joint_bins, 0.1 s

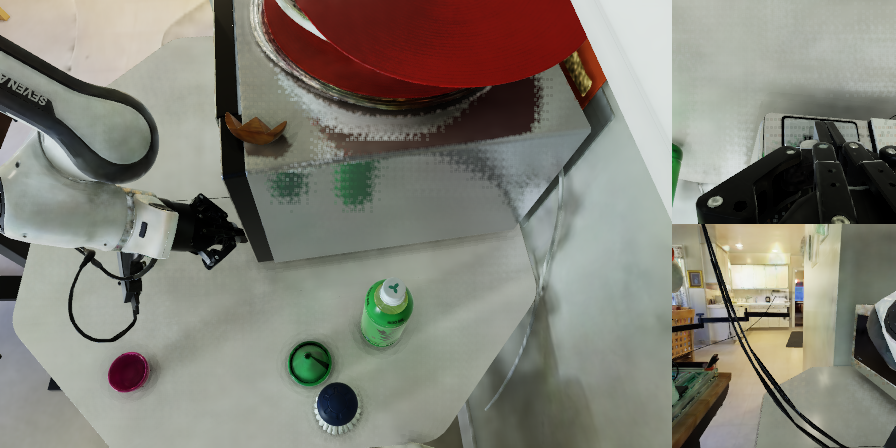R joints -26 43 11 -103 94 163 -126, 697 -179 60, 64 20 -74, -30 95 0, 0. Camera 846 -511 743, 1 45 -89, 100 -3 0

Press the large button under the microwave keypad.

128 128 128 128 128 128 128 0
